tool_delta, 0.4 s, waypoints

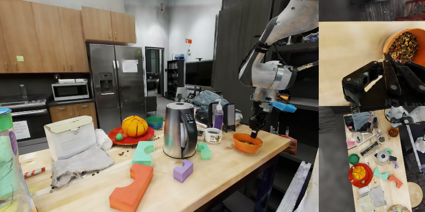R 445 315 614, -21 97 -14, -85 -25 -46, 3. Camera 370, -1 25 97, 100 2 0

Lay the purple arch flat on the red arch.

R500500498500500500521
